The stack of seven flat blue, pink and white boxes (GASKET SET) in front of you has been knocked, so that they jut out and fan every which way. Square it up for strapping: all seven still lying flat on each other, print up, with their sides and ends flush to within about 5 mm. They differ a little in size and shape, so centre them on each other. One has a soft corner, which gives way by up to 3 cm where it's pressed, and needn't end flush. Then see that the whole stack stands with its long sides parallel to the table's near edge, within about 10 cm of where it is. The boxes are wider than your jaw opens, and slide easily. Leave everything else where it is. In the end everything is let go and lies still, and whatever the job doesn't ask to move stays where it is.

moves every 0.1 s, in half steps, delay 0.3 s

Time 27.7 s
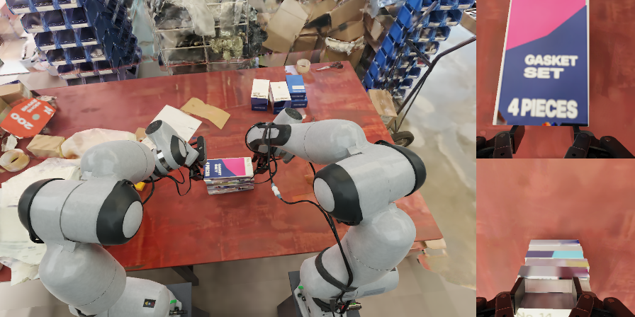C557 R511747398465593497510501401060e560616307 L455748392535594504511501401058e421616294

R521494507 L481486477
R529518498498498498500 L475512495500502502500
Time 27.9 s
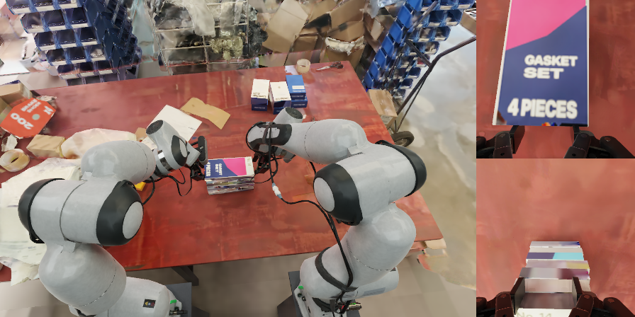C557 R511747398465594497511501401060e561616307 L455748392535594504512500401058e421616293

R532542488500502498500 L472536514500504502500
R531554482500504498500 L472548525500508502500
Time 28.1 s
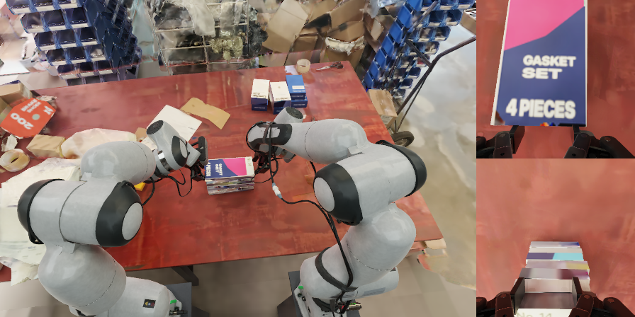C557 R512747398465594496511500401060e561616307 L455748391535594504512500401058e421616293

R521548491 L485544520500506502500
R510534501 L498532518
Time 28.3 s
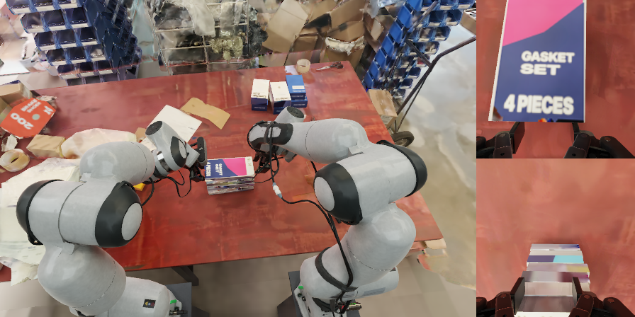C557 R513748398465594496511500401060e561617308 L453749391535594504512500401058e421616294

R481512509 L522516515
R460500515501500506500 L539502513504504499500
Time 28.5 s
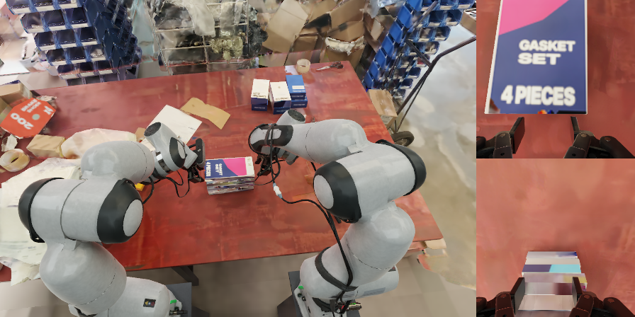C557 R516753396467594496510499400060e561617309 L451753391534594502510499401058e421617296

R449492515501500506500 L545496514504504497500
R445490507501500506500 L549492509
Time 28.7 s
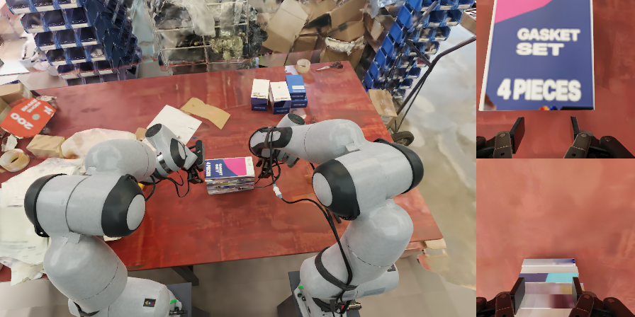C557 R516755396467594496509499400060e561618310 L451755391534594502510498401058e421618298

R448492497501502506500 L546492506
R455494492499502506500 L544492502
